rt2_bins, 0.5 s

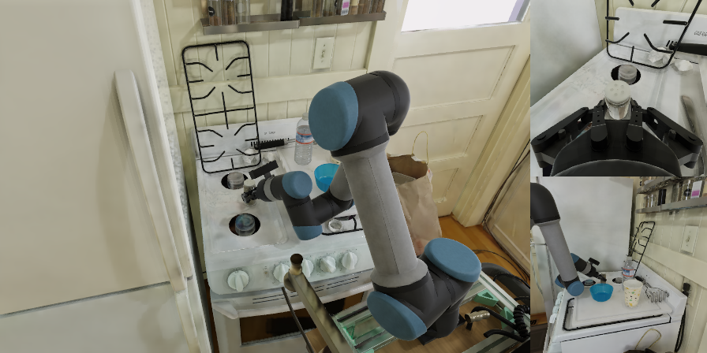R 556 259 46, 74 20 -64, 26 -97 0, 40. Camera -275 581 831, 71 -32 -62, -41 -91 0

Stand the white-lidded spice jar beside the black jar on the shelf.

0 133 121 205 128 120 121 255
